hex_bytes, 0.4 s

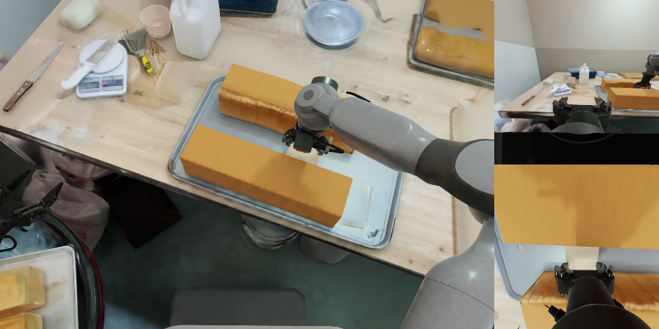R 166 907 482, 7 98 18, -95 1 32, 83. L -460 732 317, 35 26 90, 93 -2 -36, 89. Camera 935, 0 90 43, 100 0 0

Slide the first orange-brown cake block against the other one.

7E671177B8027FC80718E7699C397B7FA8057FC000
